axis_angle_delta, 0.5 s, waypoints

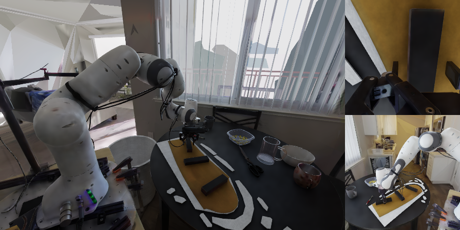R 643 141 26, 0 0 -100, -82 57 0, 69. Camera 57 -507 627, 52 76 -39, 83 -56 0

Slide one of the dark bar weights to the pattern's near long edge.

position: 0.3 0.1 0.0; rotation: -0.17 -0.33 -0.93 0.8; gripper: 7.0
